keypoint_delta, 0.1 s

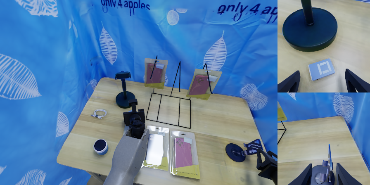R 495 559 175, 20 32 93, 96 12 -25, 36. L -32 670 433, -15 56 81, 98 0 18, 66. Base. Camera 708, 0 75 66, 100 0 0

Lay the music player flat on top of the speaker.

R500500500496500501504501499 L495508510492505496501504496
